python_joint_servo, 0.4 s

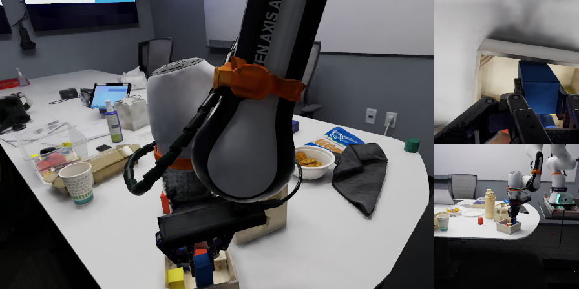R joints 50 32 -5 -131 9 165 62, 373 356 86, 0 1 -100, 44 90 1, 30. Camera 78 555 481, 68 -60 -42, -69 -72 -8
arm.servo_j([0.880, 0.567, -0.094, -2.291, 0.160, 2.874, 1.088])
arm.gripper.move(0.030)

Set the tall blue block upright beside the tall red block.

arm.servo_j([0.766, 0.559, -0.118, -2.099, 0.103, 2.665, 0.831])
arm.gripper.move(0.000)
